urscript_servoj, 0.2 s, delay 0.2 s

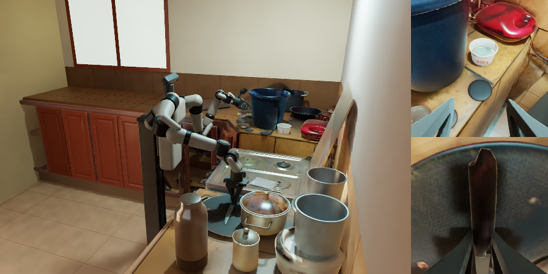R joints -47 71 -47 -95 -16 18 -76, 492 -430 67, -3 -14 -99, 99 -11 -1, 17. L joints 0 19 59 -146 54 89 19, 443 468 263, 80 44 -41, 48 -88 0, 53. Torso joints 710. Base. Camera 662 -1640 807, -23 91 -34, 97 24 0
servoj([-0.8163, 1.2414, -0.8266, -1.6507, -0.2798, 0.3203, -1.3342]) # right
rq_move(207) # right
servoj([0.0038, 0.3346, 1.0284, -2.5556, 0.9396, 1.5594, 0.3331]) # left
rq_move(104) # left
set_torso([0.710])
set_base([0.000, 0.000, 0.0000])

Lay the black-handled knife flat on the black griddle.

servoj([-0.8097, 1.2326, -0.8174, -1.6306, -0.2900, 0.3101, -1.3286]) # right
rq_move(255) # right
rq_move(102) # left
set_base([0.000, 0.000, -0.0007])
